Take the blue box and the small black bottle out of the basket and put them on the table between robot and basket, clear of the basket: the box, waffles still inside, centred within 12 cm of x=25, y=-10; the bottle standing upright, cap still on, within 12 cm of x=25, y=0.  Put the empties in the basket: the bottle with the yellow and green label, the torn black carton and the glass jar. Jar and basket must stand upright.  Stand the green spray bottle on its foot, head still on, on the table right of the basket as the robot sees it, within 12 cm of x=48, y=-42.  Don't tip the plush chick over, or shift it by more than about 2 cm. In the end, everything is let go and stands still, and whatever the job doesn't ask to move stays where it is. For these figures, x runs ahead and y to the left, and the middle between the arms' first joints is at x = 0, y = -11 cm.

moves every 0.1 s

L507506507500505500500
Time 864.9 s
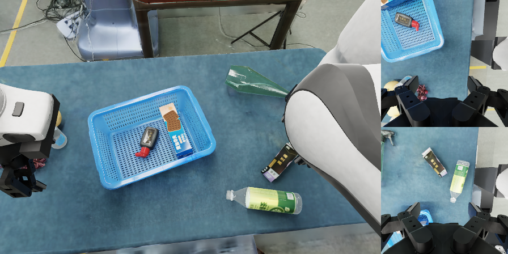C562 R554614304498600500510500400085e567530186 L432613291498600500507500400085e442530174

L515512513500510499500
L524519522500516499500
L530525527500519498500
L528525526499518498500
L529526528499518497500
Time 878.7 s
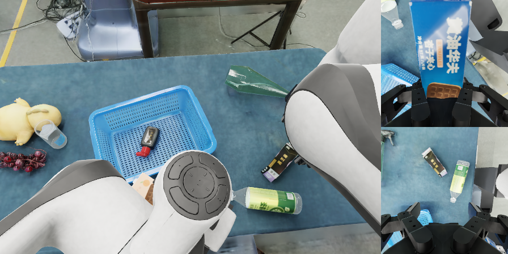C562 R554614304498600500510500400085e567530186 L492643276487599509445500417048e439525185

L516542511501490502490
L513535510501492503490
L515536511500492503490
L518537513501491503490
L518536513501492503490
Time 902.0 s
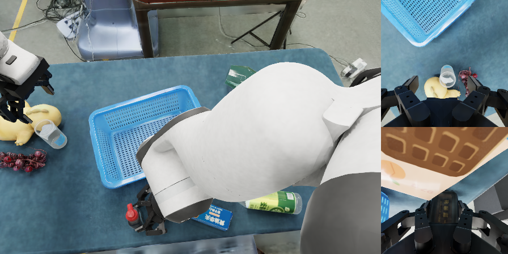C562 R463685275431569478532502405046e540537263 L405634337500600500466500406085e434524231

R501499500500500500534
R501499500500500500534
R501499500500500500526
R501499500500500500517
R501499500500500500508
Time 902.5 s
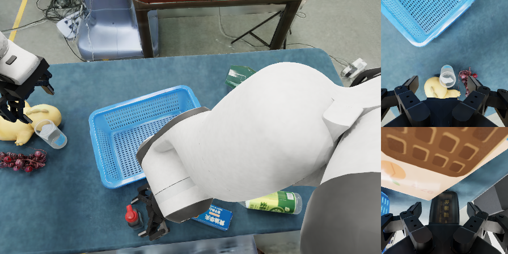C562 R463685275431569478532502405080e541537263 L405634337500600500466500406085e434524231

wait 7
R504491498
R507483497
R513475498
R519471499
R521468499500499497500
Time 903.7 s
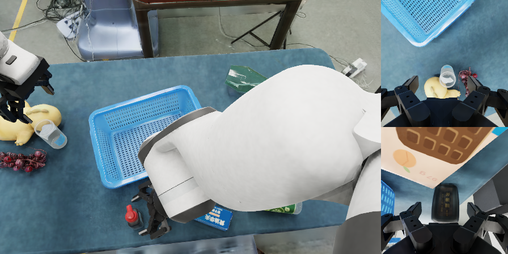C562 R465679276430569479532503405081e543533257 L405634337500600500466500406085e434524231

R522467498501498496500
R522463497501497494500
R523460496502496492500
R531463502502495490500
R539467507503495489500
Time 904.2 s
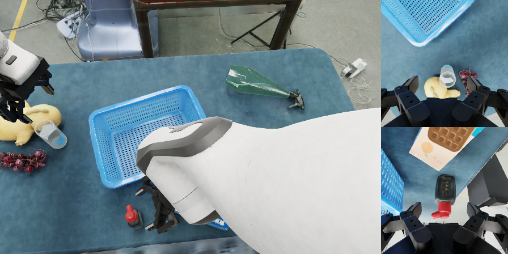C562 R471667278436573477537503407081e548525240 L405634337500600500466500406085e434524231

R546472512503495488500
R538482509502497491500
R540488510502497491500
R543494511502496491500
R548496514502495490500
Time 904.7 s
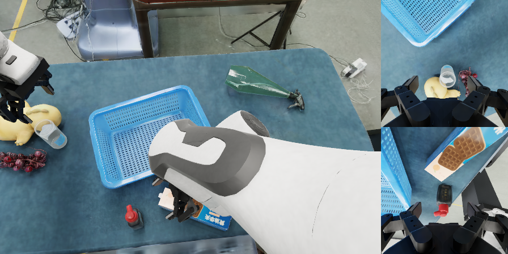C562 R485660284446581477543503410081e552523228 L405634337500600500466500406085e434524231

R537497511501497492500
R537497512501497492500
R539498512502496491500
R545497514502496490500
R536498510502497492500
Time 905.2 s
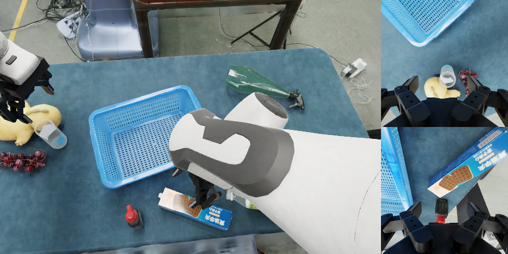C562 R497659289454585476548502412081e554522225 L405634337500600500466500406085e434524231

R537499511502497492500
R540500512502496491500
R546500514502496490500
R535500511501497492500
R536500512501497492500
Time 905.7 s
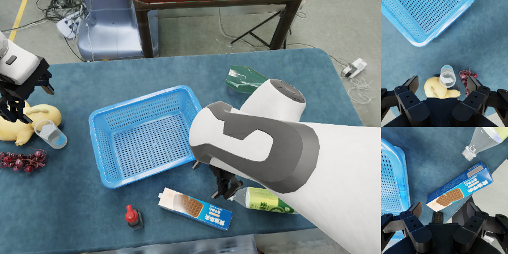C562 R512659295463590477552500415081e555522224 L405634337500600500466500406085e434524231

R537501514502496491500
R543501517502496490500
R532500514502497492500
R533500516502497492500
R536500518502496492500
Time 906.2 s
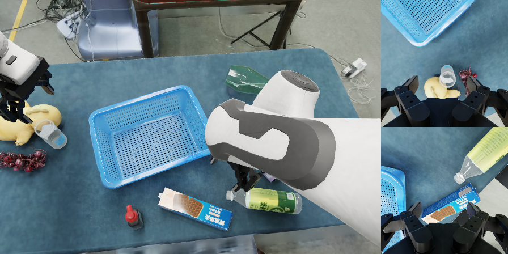C562 R525660299473594478557497418081e556522225 L405634337500600500466500406085e434524231

R542501522502496491500
R532501518502497493500
R532503519502497493500
R534505520502496492500
R541507523502495491500
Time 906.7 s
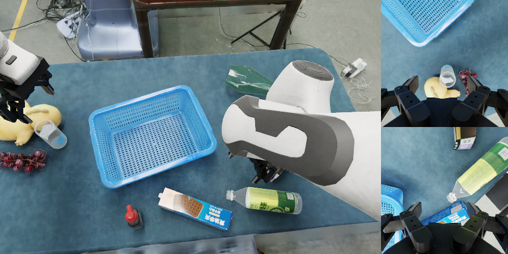C562 R539659304483597480561494421081e557522226 L405634337500600500466500406085e434524231

R531507521502497493500
R532509523502497493500
R534511524502496492500
R540512527503495491500
R530511523502497493500
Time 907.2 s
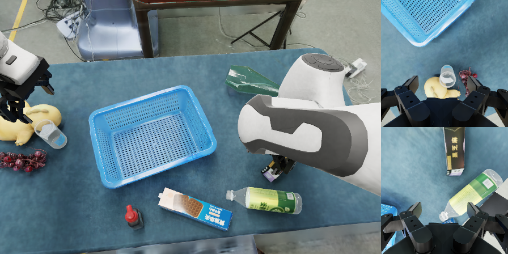C562 R551660309493598482564491424081e559522229 L405634337500600500466500406085e434524231

R531512523502497493500
R533513525503496493500
R535513526503496492500
R530513523503497494500
R525513522502497495500
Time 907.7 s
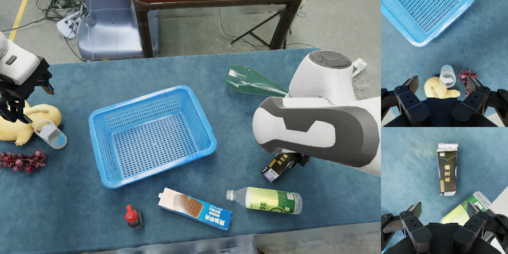C562 R564662314502599485567487427081e561522234 L405634337500600500466500406085e434524231

R521512520502497495500
R518511519502498495500
R516510518502498496500
R513509517502499497500
R511509516502499497500
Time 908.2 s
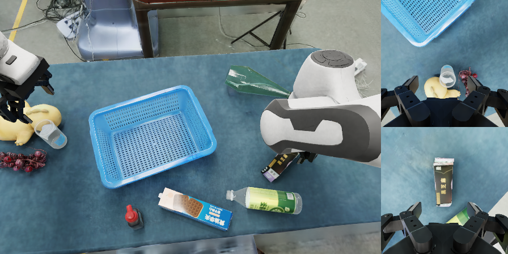C562 R571664318508599486568484429081e563523238 L405634337500600500466500406085e434524231

R510509516502499498500
R510509515502499498500
R510509515502499498500
R508508514502499498500
R505508513
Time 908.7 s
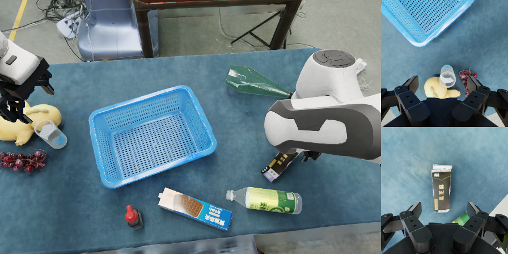C562 R574665319510599486569483429081e564524240 L405634337500600500466500406085e434524231

R503507512
R501507511
R501506511
R501506511
R501506509
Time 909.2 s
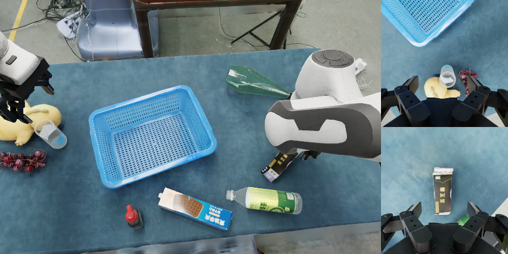C562 R575665321511599488569483430081e565524241 L405634337500600500466500406085e434524231

R500505506
R500503504
R499501502
hold
R499498499
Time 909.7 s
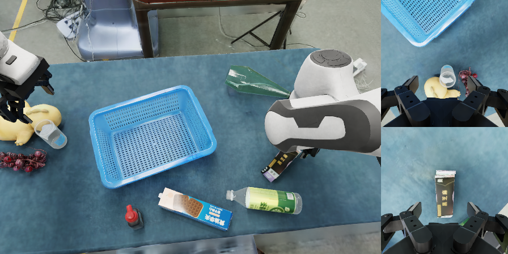C562 R575667323511599488569484429081e566525244 L405634337500600500466500406085e434524231

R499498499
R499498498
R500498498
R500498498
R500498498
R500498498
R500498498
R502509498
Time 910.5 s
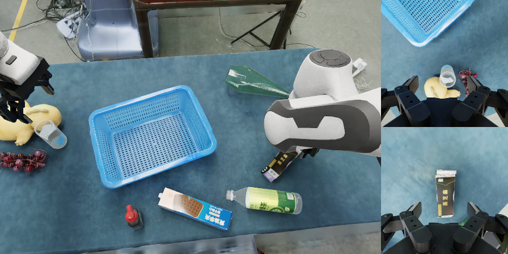C562 R575667323511599488569484429081e566525245 L405634337500600500466500406085e434524231

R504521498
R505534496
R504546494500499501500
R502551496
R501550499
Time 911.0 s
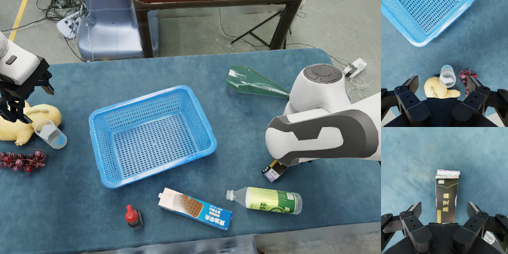C562 R576677321512599489570484430081e569527251 L405634337500600500466500406085e434524231

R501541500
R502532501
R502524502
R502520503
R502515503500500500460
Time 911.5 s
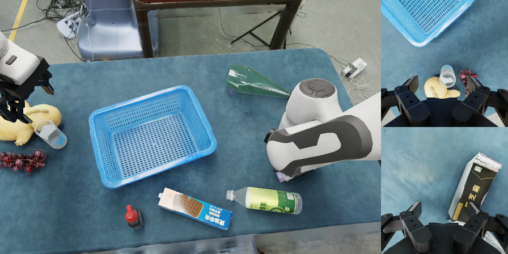C562 R577685320511599489570484430079e572531259 L405634337500600500466500406085e434524231

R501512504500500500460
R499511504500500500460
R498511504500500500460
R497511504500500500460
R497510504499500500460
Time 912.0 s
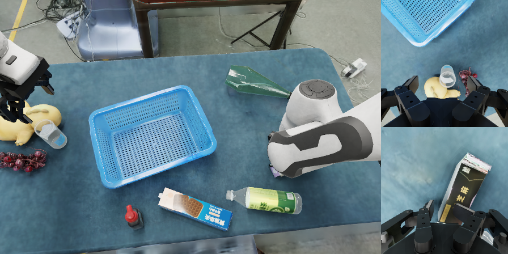C562 R577686320511599489569484430033e572531259 L405634337500600500466500406085e434524231

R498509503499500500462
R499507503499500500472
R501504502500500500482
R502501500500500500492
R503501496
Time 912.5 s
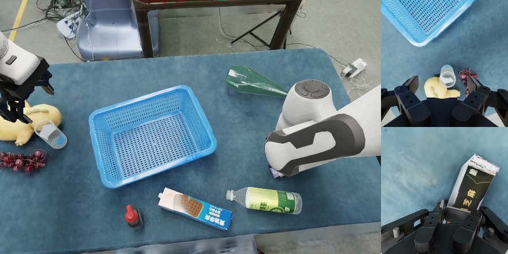C562 R576688322511599489570484430000e572533262 L405634337500600500466500406085e434524231

R503500496
R502500496
R502500496
R501499496
R501499496
R501499497
R500486490
R500473483
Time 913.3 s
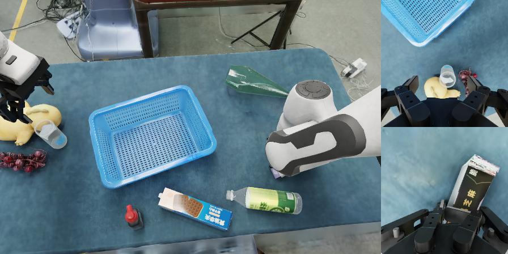C562 R577688321511599489569484430000e572532261 L405634337500600500466500406085e434524231

R499457483
R498443488
R495428501502500500500
R491419510503501500500
R491435508
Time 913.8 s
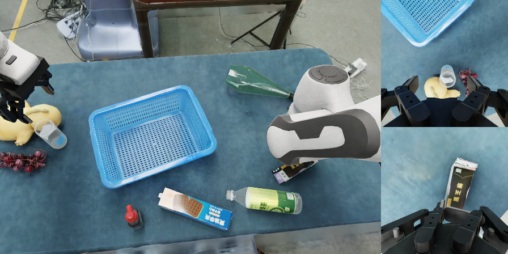C562 R577672320511599488568484428000e568526248 L405634337500600500466500406085e434524231

R492455504
R493475501
R493488499
R492492498
R494493498
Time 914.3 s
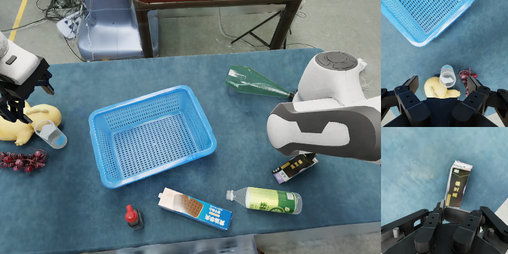C562 R576665320511599489568485428000e565524240 L405634337500600500466500406085e434524231

R496492499
R499494500
R500496500
hold
hold
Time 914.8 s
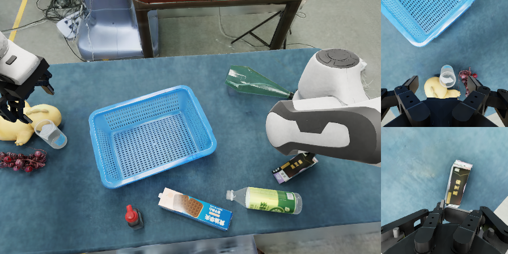C562 R575663320511599490568485428000e564523238 L405634337500600500466500406085e434524231

hold
hold
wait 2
R506503499501503502519
R511505497503506503519
R519507494505510504540
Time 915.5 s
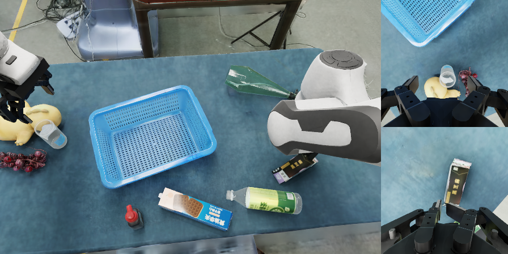C562 R575664320509599489567486427012e564523238 L405634337500600500466500406085e434524231

R523508494506511504540
R523507493507510504532
R517505495506507502523
R514503497506506502540
R511502498505505501535
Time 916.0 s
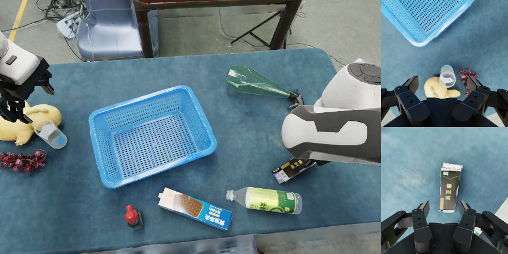C562 R582666317503600494557493418057e566523238 L405634337500600500466500406085e434524231

R511502498505505502531
R512502498505505501525
R512502498505505501515
R512502498505505501506
R510502499504503501500
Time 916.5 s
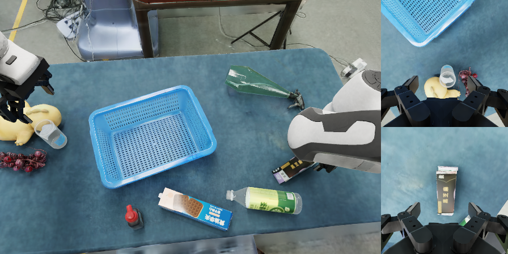C562 R586667316500600497552497415085e566523237 L405634337500600500466500406085e434524231

R507501500503502500500
R505500501
R504500501
R504500501
R504500501
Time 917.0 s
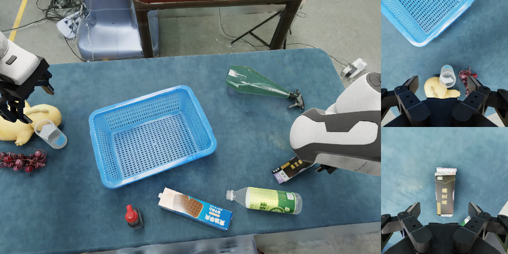C562 R587668316500600498551499414085e567523237 L405634337500600500466500406085e434524231

R503500501
hold
hold
hold
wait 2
R500511502
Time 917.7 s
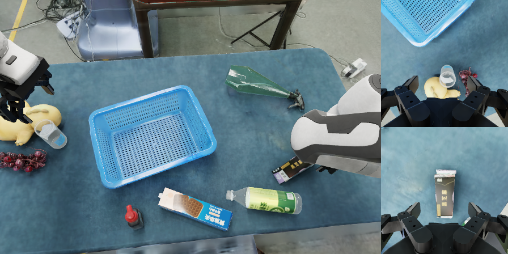C562 R587668316500600500551500414085e567523238 L405634337500600500466500406085e434524231

R501523505
R502537505
R503548505499499501500
R501553504
R499552504
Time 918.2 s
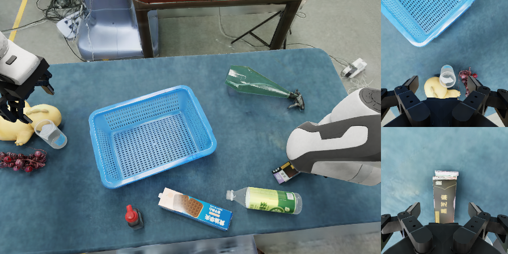C562 R588678316500600501552501415085e571526246 L405634337500600500466500406085e434524231

R499543505
R498534507
R499526508
R499522508
R499517508499501500460
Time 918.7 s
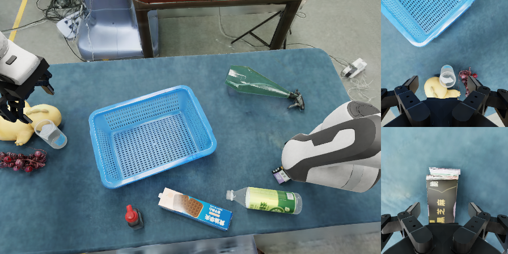C562 R588687315500600501553501415083e575530256 L405634337500600500466500406085e434524231

R499513508499502500460
R499511509499502500460
R500509509499502500460
R500509508499502500460
R500509508499502500460
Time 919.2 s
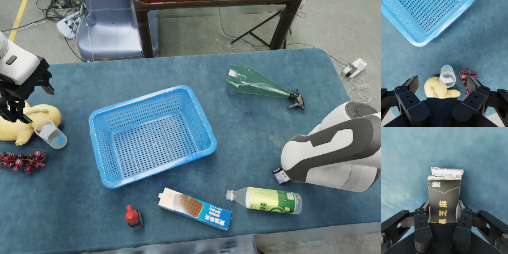C562 R588688315500600501552501415045e575530257 L405634337500600500466500406085e434524231

R500509507499501500460
R499509505499500500460
R499509504499500500460
R499509504
R499509504
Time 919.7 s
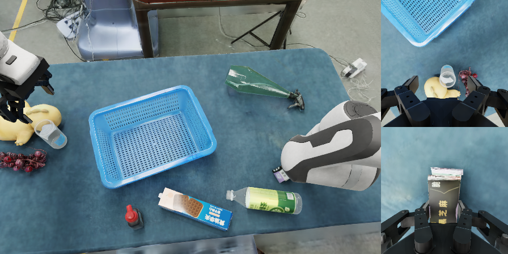C562 R588688316500600501552500415045e574530257 L405634337500600500466500406085e434524231

R499509504
R499509504
R497496497
R494484490
R494469490
R494454490
R497439496
R500429501
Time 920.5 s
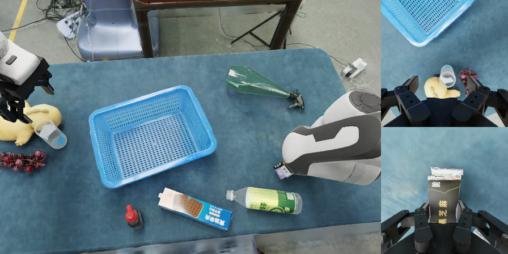C562 R587678317500600500551500414045e571527249 L405634337500600500466500406085e434524231

R500444499
R499463496
R498482493
R497494491
R497499490497500502490
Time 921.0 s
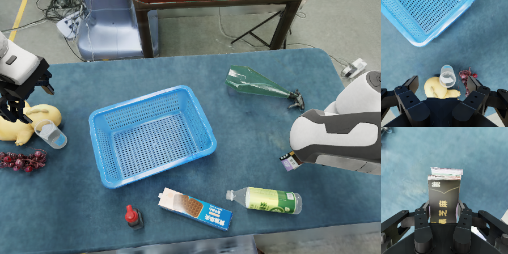C562 R587667318501600501551500414045e567523237 L405634337500600500466500406085e434524231

R497499490498500502490
R498498493
R499497495
R500496497
R500497498
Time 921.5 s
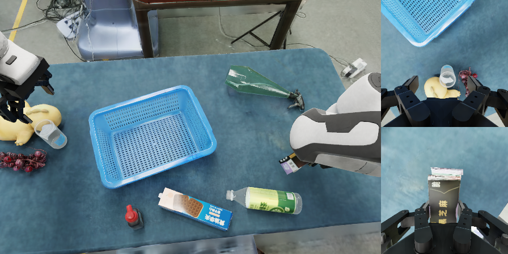C562 R586667316500600500551500414045e566523236 L405634337500600500466500406085e434524231

R500498499
hold
hold
hold
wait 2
R488496504
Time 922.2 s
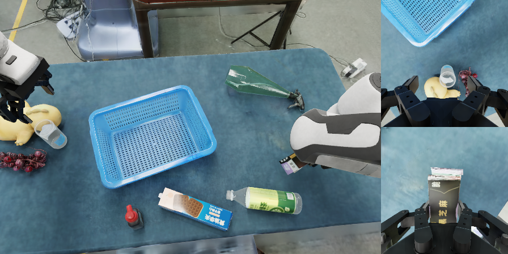C562 R586666316500600500551500414045e566523235 L405634337500600500466500406085e434524231

R475491506
R462487509
R454483511
R451481512500503500490
R465485509
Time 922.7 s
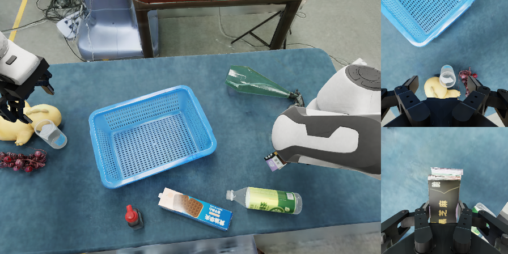C562 R573663318500600500552500415045e562522232 L405634337500600500466500406085e434524231

R466485510500503500490
R464486511500503500490
R457485513500503500490
R465489511
R463489511
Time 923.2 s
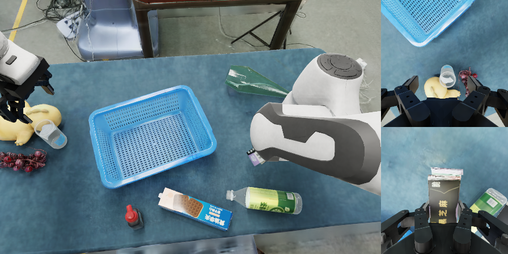C562 R560658320500600500552500415045e559522229 L405634337500600500466500406085e434524231

R461488511499503500490
R456487513499503500490
R465489512500503500490
R463490512500503500490
R460491512500503500490
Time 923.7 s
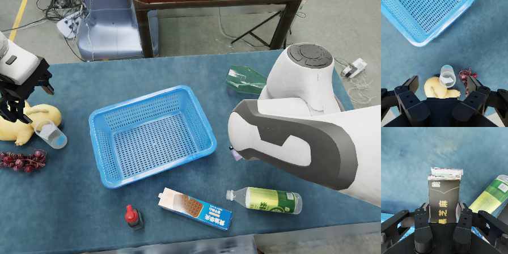C562 R548655322500600500551500414045e557522228 L405634337500600500466500406085e434524231

R454490513499503500490
R463493511499503501490
R461494513499503501490
R459495514499503501490
R453495515499503501490
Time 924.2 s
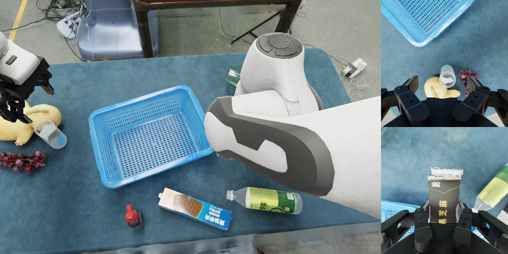C562 R534651324500600501551501414045e556522228 L405634337500600500466500406085e434524231

R461498513498503501490
R460499514498503500490
R458499515498503500490
R453499517499503500490
R463500515
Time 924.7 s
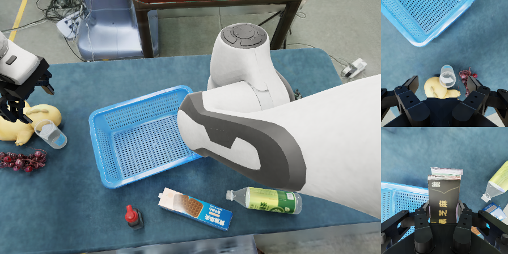C562 R519648326499600501549501413045e555523232 L405634337500600500466500406085e434524231

R462502515
R460503516
R453503517
R462503515
R460507515498502499490
